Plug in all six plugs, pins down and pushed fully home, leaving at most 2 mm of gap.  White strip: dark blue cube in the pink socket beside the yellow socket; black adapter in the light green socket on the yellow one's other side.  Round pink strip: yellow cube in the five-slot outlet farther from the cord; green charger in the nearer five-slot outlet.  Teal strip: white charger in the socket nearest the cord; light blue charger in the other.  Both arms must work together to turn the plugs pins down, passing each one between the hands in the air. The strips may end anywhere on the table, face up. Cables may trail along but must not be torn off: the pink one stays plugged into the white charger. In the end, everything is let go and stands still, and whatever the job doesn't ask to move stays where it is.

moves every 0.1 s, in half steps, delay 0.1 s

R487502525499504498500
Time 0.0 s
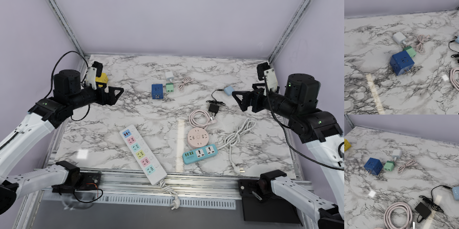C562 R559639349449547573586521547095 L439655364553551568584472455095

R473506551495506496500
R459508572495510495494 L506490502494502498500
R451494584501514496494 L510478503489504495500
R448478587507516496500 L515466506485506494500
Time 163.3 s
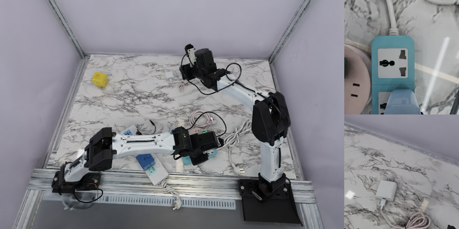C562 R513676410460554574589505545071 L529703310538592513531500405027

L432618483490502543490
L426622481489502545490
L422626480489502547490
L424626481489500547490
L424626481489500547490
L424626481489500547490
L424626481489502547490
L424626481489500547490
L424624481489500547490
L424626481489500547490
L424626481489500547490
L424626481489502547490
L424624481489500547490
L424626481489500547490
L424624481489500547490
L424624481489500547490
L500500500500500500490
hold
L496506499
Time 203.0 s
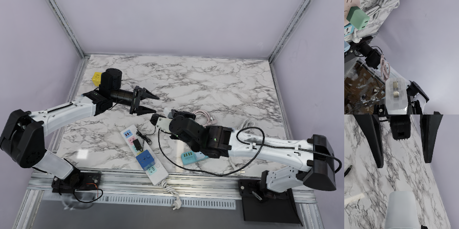C562 R496660336459550576534431564026 L482663348597523488525427564056

R508512500496496493490 L444522574548474514519
R512518501495494488490 L438524580551472517512
R521530500491490479490 L438526580554474521514
R526538495487488473490 L438526578556476524507
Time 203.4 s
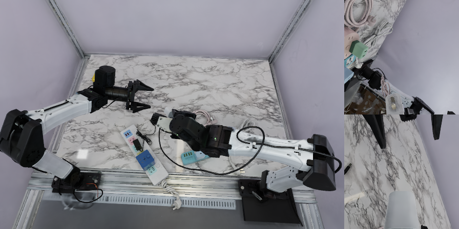C562 R497661336460551576533431564026 L475666358596528504522417552077

R534546491482484468490 L436528580556476528500
R539550488479482463490 L434526581556478530500
R544550483477480462490 L430528580555480534500
R547550480475480462490 L427528581554482536500
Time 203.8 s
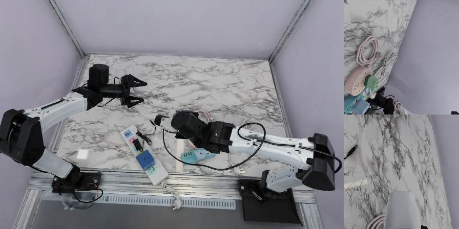C562 R501666337464561571521432570026 L466670369591536521528410534083

R535540479479482471490 L445520561539486530500
R538536475478482473490 L443518561539488532500
R541536474477482473490 L439516562540488534500
R536528477481484478490 L449508556534490528500
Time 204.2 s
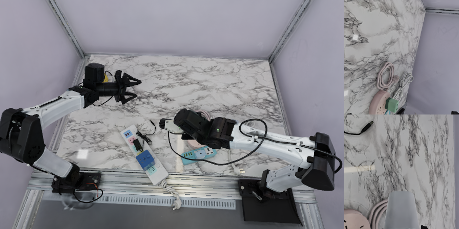C562 R507672336469571563508436576026 L458674376584543534538410520083

R542528475478484475490 L440510560535490531500
R545528471476484475490 L433512560538490536500
R539522472479486479490 L444508551533492532500
R546524469475484478490 L433510554533492536500
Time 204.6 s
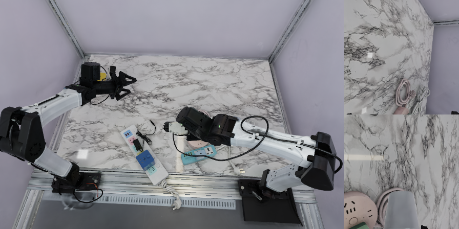C562 R512676334474579555499442582026 L450677383576549543549414510083

R550526464472484475490 L429510555532492540500
R545520467477486479490 L438506549528494533500
R548520462475486478490 L428510548528492539500
R554524457471484477490 L422512549529494544500
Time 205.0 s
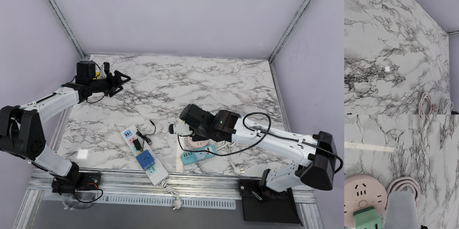C562 R517679332480586547491450586026 L442680388567554551561421502083

R548520462474486482490 L434508542525496536500
R554518457470486481490 L423508545524496540500
R555516451468484481490 L417510543525496544500
R548512453471486484490 L431504537520496539500
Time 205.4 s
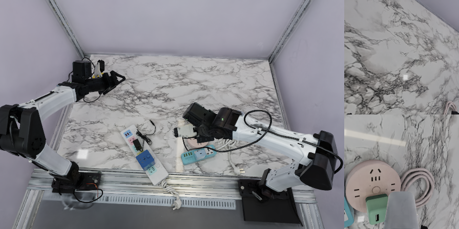C562 R522682330485592537484460590026 L432683393557559557573432497083

R554512449468486483490 L421506536521498543500
R557510445466486482490 L416508534520498547500
R551508450469488485490 L427504531517498542500
R555508445467488484490 L417508531516498546500
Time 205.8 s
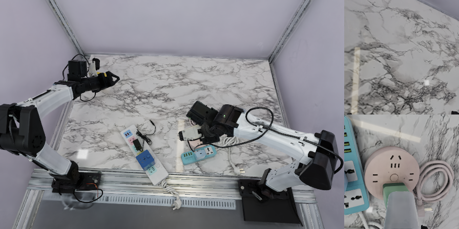C562 R528684326491596527478472593026 L422686396546563562584446493083

R559510438463488483490 L413510529515500550500
R552508442466488486490 L424506526513500543500
R554512440466488486490 L414508526510500546500
R555516437464488488490 L410510525509502550500
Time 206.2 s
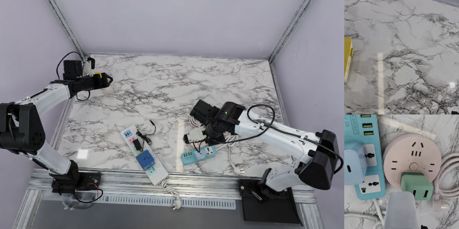C562 R533685323496599516474483595026 L412689399534568565592463490083

R550516441468490489490 L423506522509502542500
R545524444472492490490 L422510520507502541500
R539532449476494489490 L429510517505502541500
R536536452479494492490 L431512518504502538500
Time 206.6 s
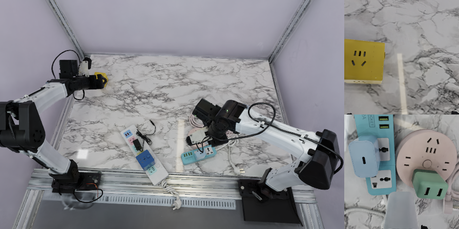C562 R536687320498600509472491596026 L403691400523571566597480488083

R531532457481494493490 L435508517503502534500
R527526462483496495490 L449508519503502528500
R522518467487496496490 L461506520504500522500
R521516469487496496490 L471506521504500516500
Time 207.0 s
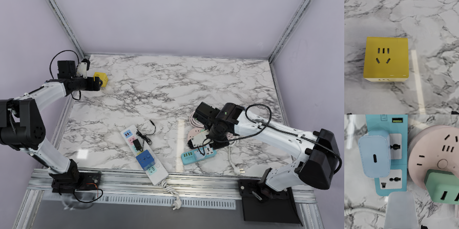C562 R538690318500600505471495596026 L396695401515574565599492486083

R522516467487496496490 L475504522504500514500
R524516467487496496490 L475500524507500512500
R524516467487496496490 L473496528509498511500
R524514467487496496490 L473494530511498511500
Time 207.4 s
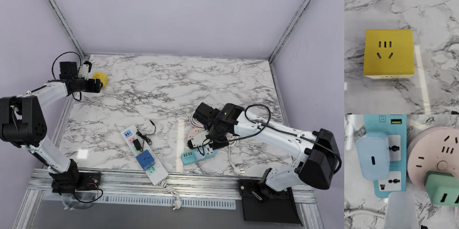C562 R538691318500600506471495596026 L395699401513577563599495485083

R524512467487496496490 L475488528512498510500
R524512467487496496490 L478486527510498509500
R524512467487496496490 L479482523510496507500
R521508471488498497490 L479480523510496507500
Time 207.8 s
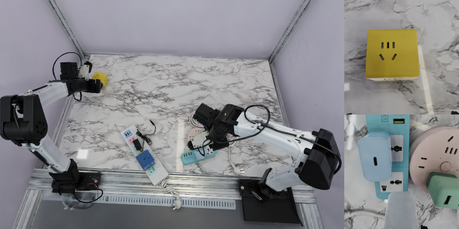C562 R538692317500600504471496595026 L394700402512576563599497484083

R514500479492498498490 L479480521510496507500
R508498486494498498490 L481480522509496507500
R507500491 L484482520509498505500
R505502495 L489486516507498504500
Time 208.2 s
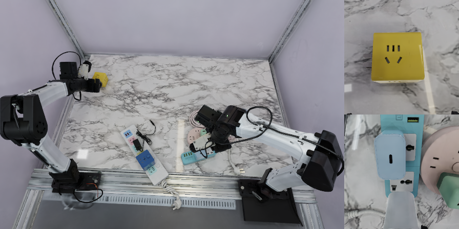C562 R540692315499600501469499595026 L393699404510575565599499485083

R505502497 L494494507
hold
hold
L503502497
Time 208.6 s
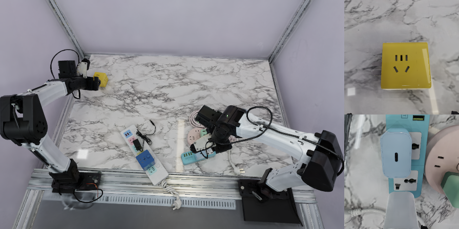C562 R540692314500600500469500595026 L392698405509574567599501486083

L503502497
L502502499
L503502497
L502502499
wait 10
R497508497
R493514494
R492518492502502501490
R487518494
R484512498505502505490
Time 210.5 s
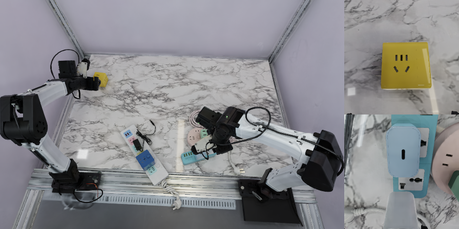C562 R542694313502600498469502595026 L392698405509574567599501486083

R482510499505502505490
R483510501505502505490
R484510500505502505490
R484510500505502505490
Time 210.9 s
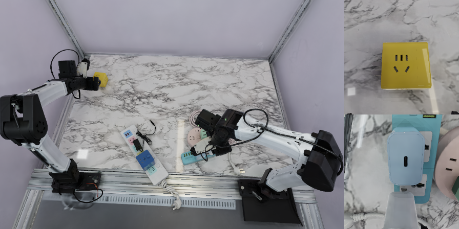C562 R541696313502600499470502595026 L392698405509574567599501486083

R484508500505502504490
R484506500505502504490
R485504502
R489502501
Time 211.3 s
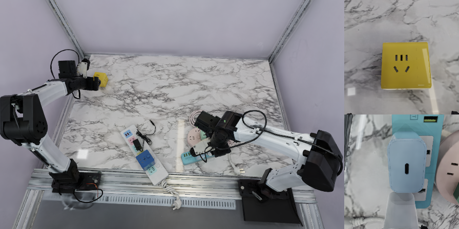C562 R540697312501600499470501595026 L392698405509574567599501486083

R489502501
R489500501
R489500501
R491500502
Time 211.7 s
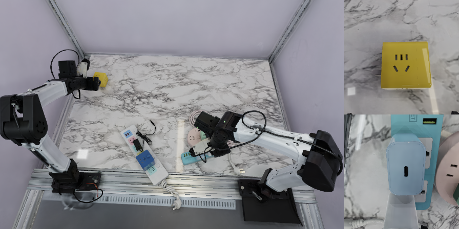C562 R540698312501600500471500596026 L392698405509574567599501486083

R493500502
hold
hold
hold
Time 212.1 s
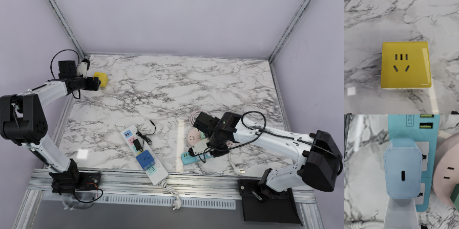C562 R539698312500600501471499596026 L392698405509574567599501486083

hold
R498500501
R497498503
R497498503
R495496503
R495494503
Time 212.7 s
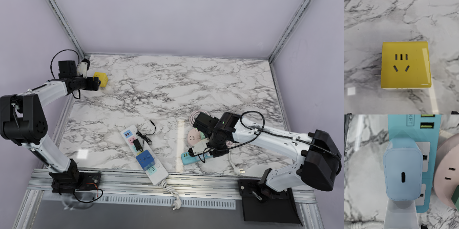C562 R539698312500600500471500596026 L392698405509574567599501486083

R495494503
R495494503
R495494503
R495494503
R495494503
R497494503
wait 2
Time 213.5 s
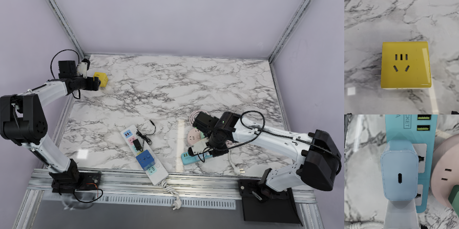C562 R538698313499600501471499596026 L392698405509574567599501486083

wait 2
R500504500501500498490
R500508500499500498490
R502512501497500495490
R502514499497500495490
R502512499497500495490
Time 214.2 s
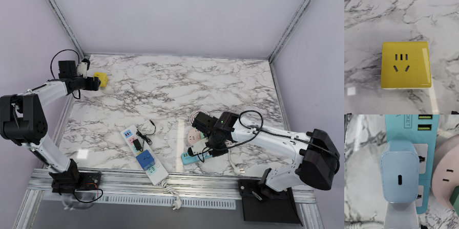C562 R538699313501600500471500596026 L392698405509574567599501486083

R502512499497500495490
R502512499
R502512499497500495490
R500510500
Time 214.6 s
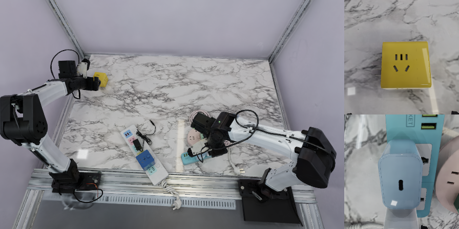C562 R539700313503600499471502596026 L392698405509574567599501486083

R501510498
R502510499
R503512497501500504490
R506518493499498502490
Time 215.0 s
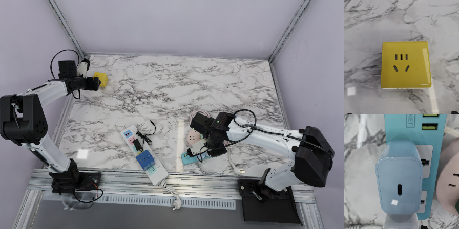C562 R538701313504600499471502596026 L392698405509574567599501486083

R511526491
R515524490497500497490
R516530488
R518536486495500495490
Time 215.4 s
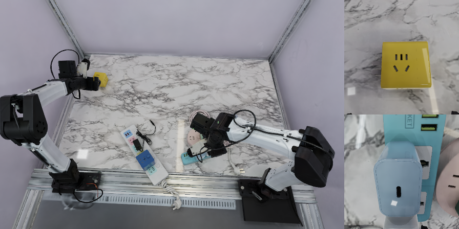C562 R538702313503600499471502596026 L392698405509574567599501486083

R519538485495500495490
R521540483494500492490
R524540482492500492490
R524540480491500489490
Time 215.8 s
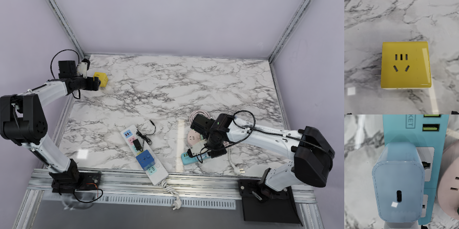C562 R539703313503600499471502596026 L392698405509574567599501486083

R527542478491500489490
R529546477489500487490
R532550474487500486490
R535552472488500484490
R537556471486500484490
R540558470484500483490
R540562468485500481490
R543566464483500481490
R500500500500500500490
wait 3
R500502500500500500523
R500504500500500500523
R501504498500500500522
hold
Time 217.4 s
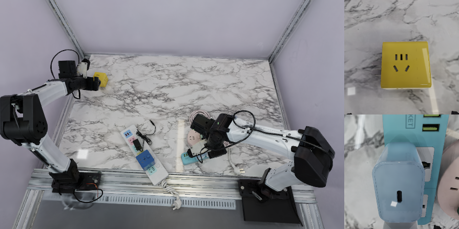C562 R538703313503600499471502596048 L392698405509574567599501486083

hold
R502502499
R503502497
R502494499501500502500
R500486500503500505500
R495466503509500513500
R493446504513500520500
R490428506518500526500 L511512513
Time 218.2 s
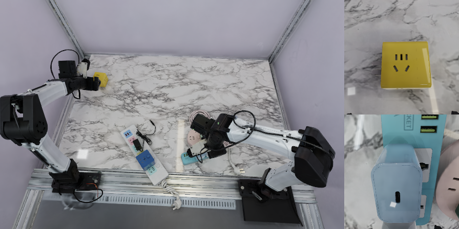C562 R538702313501600500471500596049 L392698405509574567599501486083

R490420506520500531500 L521526529498502501500
R493420502519500528500 L521536537496502499500
R495422503519500528500 L516540538496500499500
R498428501518498526528 L506530531497498497500
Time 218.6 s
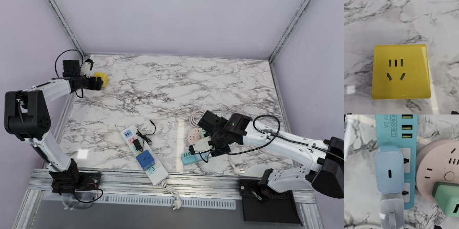C562 R537692314488599510471487595049 L394703408509576564599501485083

R498434501514498523528 L501518527
R498442501513498520517 L501510525
R498456501508500515500 L501506517
R495460503507498512511 L502504515502500501500
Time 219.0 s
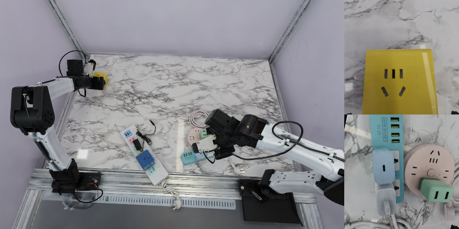C562 R536684314478596516473478594076 L394707411510577563599500485083

R495460505505498512511 L502502515
R493460504505496512507 L501498517
R493458504503496511500 L501500513
R493460502503496511500 L501502511
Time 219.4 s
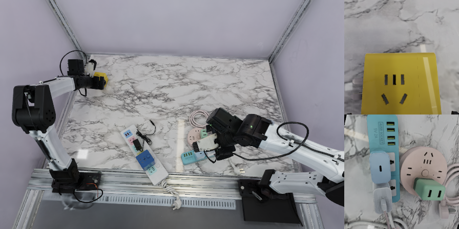C562 R536682314476595518473476593087 L394708413510578562599500485083

R493460504503496513500 L501504511
R495466503501496511500 L501502511
R498470501501496511500 L501498511
R498474501502498509500 L501496511
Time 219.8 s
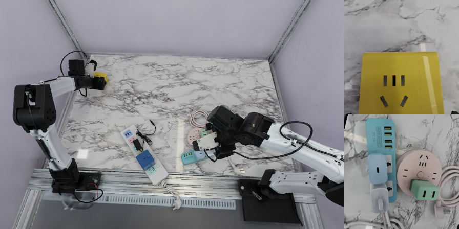C562 R535679315473595518472475593087 L394710413510578562599499485083

R498478499502498509500 L501494511
R498478499502498509500 L501494511
R498478499502498509500 L500496506
R498480501502498507500 L501498504
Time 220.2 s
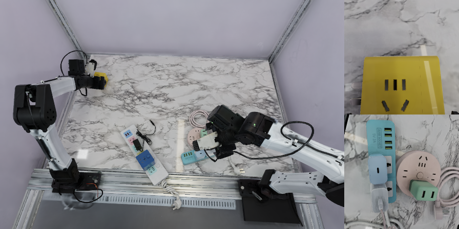C562 R535678314472594518472475593087 L394709414509577563599500485083

R498486501
R498494499
hold
hold
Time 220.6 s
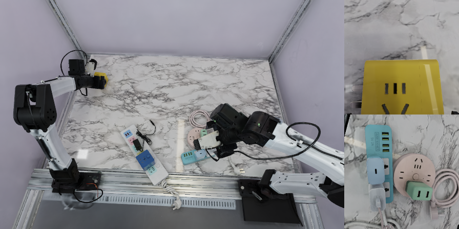C562 R534676315469593518472473592087 L394709414509577563599500485083

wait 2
L501500498498500499460
L501500498498500499460
L501500498498500499460
L501500498498500499460
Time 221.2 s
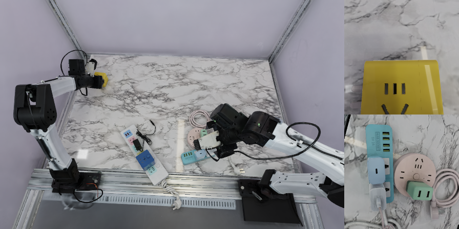C562 R534676315470594518472473592087 L394709414509577564599500485058

L501500496498500499460
L501502496498500499460
R495496505499500502500 L500472494
R489490509499498504500 L500442492
